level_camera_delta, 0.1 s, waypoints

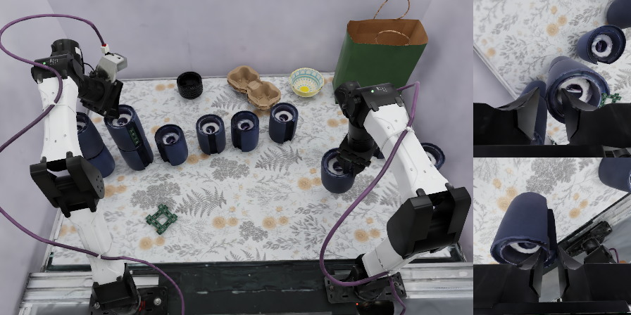R 269 751 439, 24 97 9, 77 -13 -62, 18. L -367 731 628, 27 85 46, 86 1 -51, 35. Camera 952, -2 84 54, 100 3 0

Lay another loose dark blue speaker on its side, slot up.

R477503485498470476482 L500500500500500500501
